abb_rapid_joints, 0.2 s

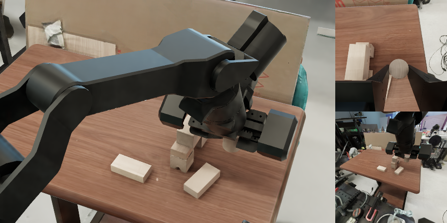R joints -21 139 122 -44 -10 -18, 559 -177 83, 50 0 -86, 1 -100 1, 26. Camera 24 -326 615, 68 32 -66, 43 -90 0
MoveAbsJ [-20.5,139.4,121.8,-43.7,-10.1,-18.4], vmax, fine, tool0;
g_MoveTo 25.7;

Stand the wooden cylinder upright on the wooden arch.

MoveAbsJ [-17.7,137.4,125.8,-49.1,-9.0,-15.9], vmax, fine, tool0;
g_MoveTo 20.9;
